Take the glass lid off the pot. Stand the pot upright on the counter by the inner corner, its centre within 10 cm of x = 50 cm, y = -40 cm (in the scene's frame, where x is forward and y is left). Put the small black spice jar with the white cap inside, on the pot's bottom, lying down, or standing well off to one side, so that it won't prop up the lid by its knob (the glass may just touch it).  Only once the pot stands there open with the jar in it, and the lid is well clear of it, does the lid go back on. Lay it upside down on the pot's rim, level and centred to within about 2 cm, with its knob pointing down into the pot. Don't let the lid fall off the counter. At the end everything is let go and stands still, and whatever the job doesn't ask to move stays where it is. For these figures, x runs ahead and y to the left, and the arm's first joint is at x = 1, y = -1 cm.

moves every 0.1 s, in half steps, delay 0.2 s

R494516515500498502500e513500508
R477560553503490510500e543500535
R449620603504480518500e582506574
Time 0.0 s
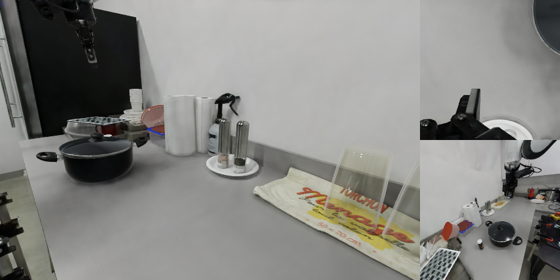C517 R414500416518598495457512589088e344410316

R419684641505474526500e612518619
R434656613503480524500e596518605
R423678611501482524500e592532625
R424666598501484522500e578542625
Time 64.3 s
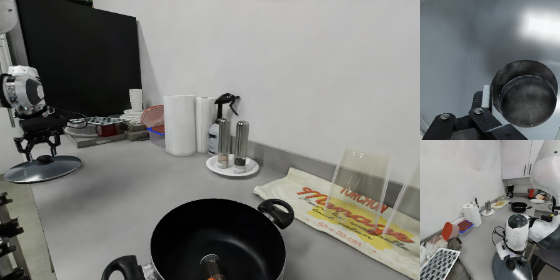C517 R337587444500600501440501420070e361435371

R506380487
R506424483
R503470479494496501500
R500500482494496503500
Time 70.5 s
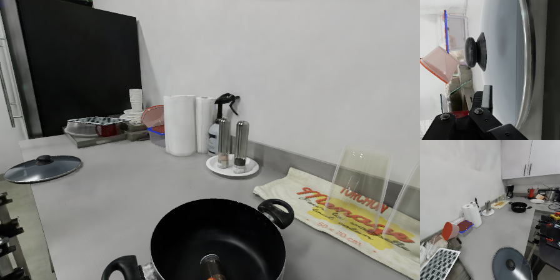C517 R307594422579522557482598487070e296468370

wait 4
R520502512502502498500
R535504522503502494500
R546504530505502491500
R537506524503502494500
R533506520
R524504517
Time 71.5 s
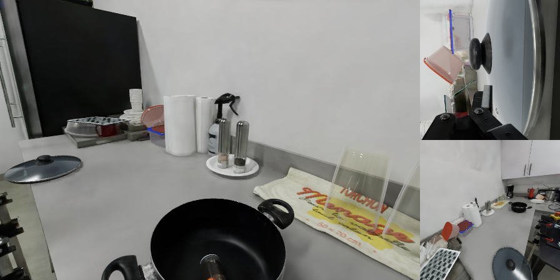C517 R310594425580519557485598489070e296468371

R522502515
R518502512
R515504510
R515506508
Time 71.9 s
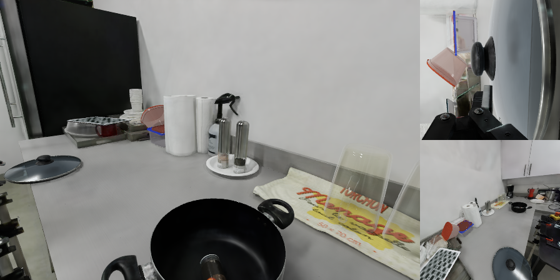C517 R315594428580517557487599490070e297470372

R515506508
R515506508
R517508508
R513508504
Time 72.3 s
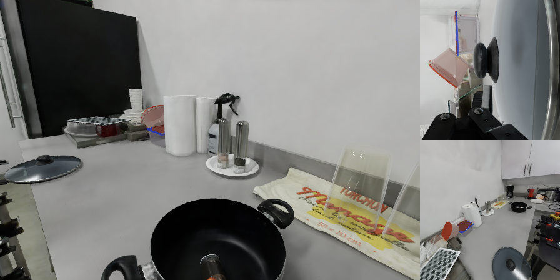C517 R317594430581516557487599491070e298470373

R510508501
R506508497
R503508496
R503508496
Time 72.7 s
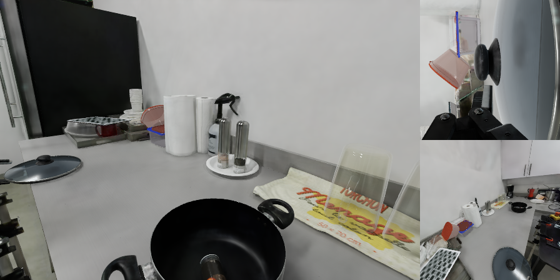C517 R318594431581515557488599491070e299470374

R503508496
R504506498
R504502498
hold
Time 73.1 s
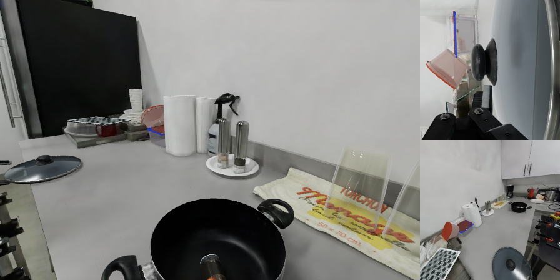C517 R318594431581516557487599490070e299470374

hold
R500496500
R500494500
R498494500
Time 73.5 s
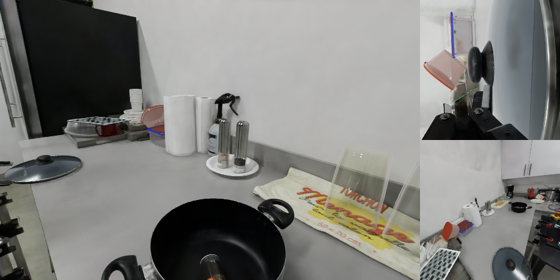C517 R319595431580517557486598490070e299470374

R498494500
R498496500
R500496500
hold
R500498500500498500460
R500500500500500500460
R500500500500500500460
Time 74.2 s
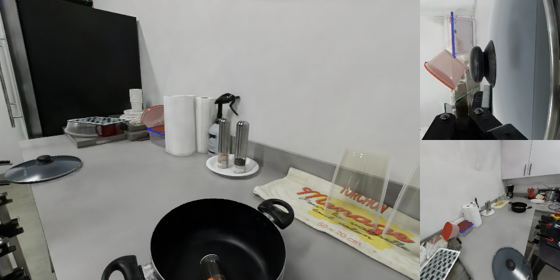C517 R319595431580518557486598490069e299469374

R500502500500500500460
R500502500500500500460
R500500500500500500462
R502496502502500498472
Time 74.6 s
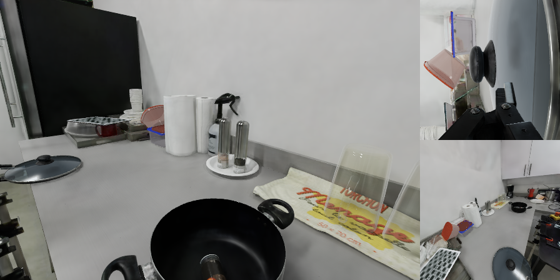C517 R319595430580518557485598489033e299469374

R502496502502500498474
R500496502502500498474
R500496502502500498474
R500496502
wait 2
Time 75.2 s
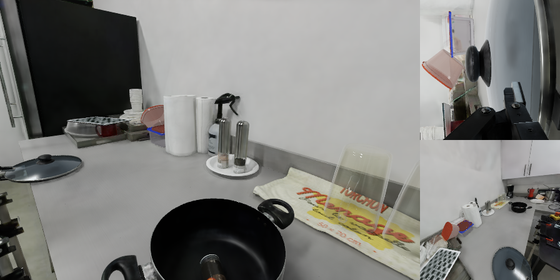C517 R319595431580518557485598489025e299469374

hold
hold
hold
hold
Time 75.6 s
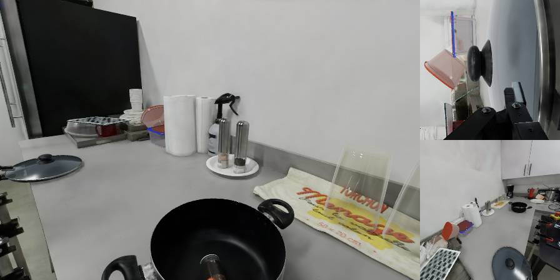C517 R319595431580518557486598489025e299469374

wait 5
R504460503
R511420509
R524384513497498506490
R536360514491496511476
R554354513482492518478
R568360512473488526481
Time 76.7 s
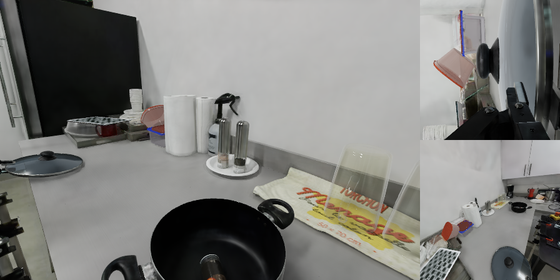C517 R319587433580516558486599492020e302463372

R578378508466486533482
R583390506462484537484
R583402504461482539484
R581408502459482541484
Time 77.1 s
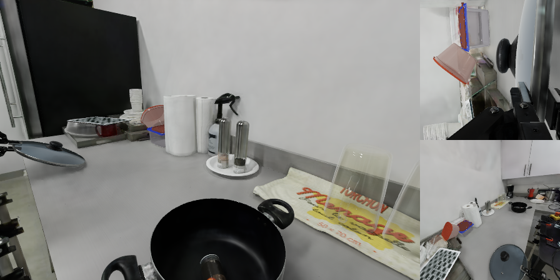C517 R326569438575529559476596483015e315441366

R577416504459480541490
R573420507459480540490
R570426511459480540490
R567430516458480538490
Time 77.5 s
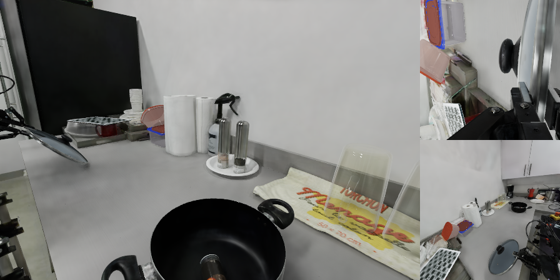C517 R337557443562554557460584464015e334422354

R567436516460480535490
R567438516460480535490
R564446510464478531490
R563450506465476529490
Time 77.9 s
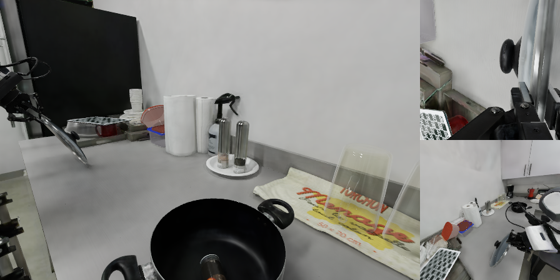C517 R349548447546575547450566444015e346415343

R562456498469476524490
R544464494480480519490
R545464488480480519490
R550462484480478519490
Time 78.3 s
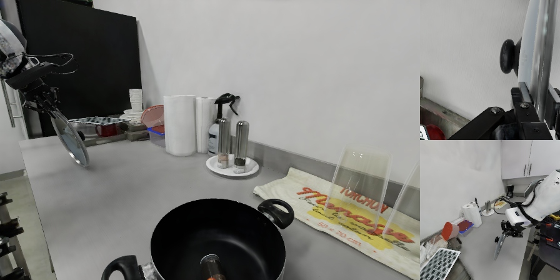C517 R358544448533588535447548430015e351414340

R543464487484480514490
R558462483482480514490
R570458479478478515490
R584452477472476518490
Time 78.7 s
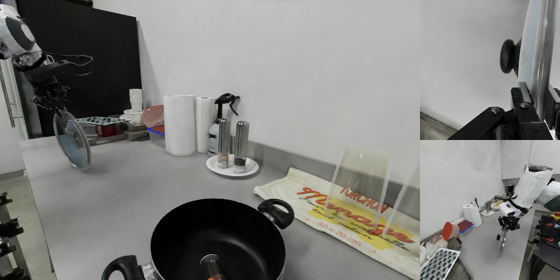C517 R366543445522595524450532419015e353413337

R569452489480480515490
R572450495480478515490
R574452495478476515490
R558460499481480512490
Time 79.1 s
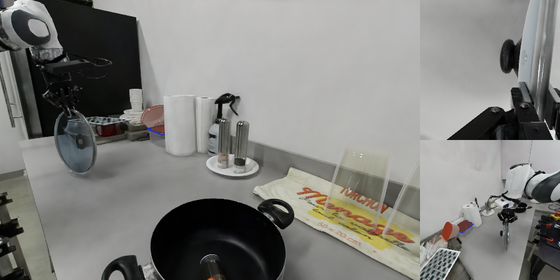C517 R377541440513599510456515411015e355413335

R568462497479480513490
R576468494475478513490
R561474500481482512490
R570476497479480513490
